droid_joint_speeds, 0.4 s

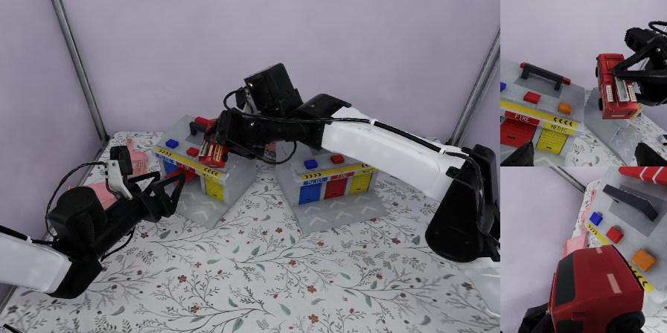R joints 49 137 138 -33 -8 50, 405 121 246, 44 73 -52, 29 -66 -69, 46. L joints -24 81 16 68 8 -23, 330 222 205, 84 -54 6, -52 -76 39, 80. Camera -173 39 657, 77 2 -64, 2 -100 -1

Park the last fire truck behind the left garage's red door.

[0.04, 0.13, -0.08, 0.18, 0.03, 0.25, 0.99, 0.00, 0.00, 0.00, 0.01, 0.00, 0.00, 0.15]
